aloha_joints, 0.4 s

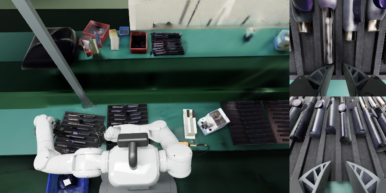R joints -46 -97 -13 -68 53 28 -7, 245 305 22, 11 67 -73, 99 -15 0, 29. L joints 84 -29 -79 -58 35 -31 -68, 290 593 23, 0 0 -100, -99 15 0, 28. Camera -111 -30 1381, 46 -3 -89, -3 -100 2
[1.465, -0.511, -1.372, -1.007, 0.612, -0.546, -1.180, 0.31, -0.795, -1.685, -0.223, -1.182, 0.928, 0.488, -0.119, 0.32]

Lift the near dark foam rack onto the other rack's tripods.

[1.469, -0.510, -1.373, -1.009, 0.611, -0.542, -1.181, 0.00, -0.798, -1.685, -0.224, -1.182, 0.925, 0.478, -0.119, 0.00]
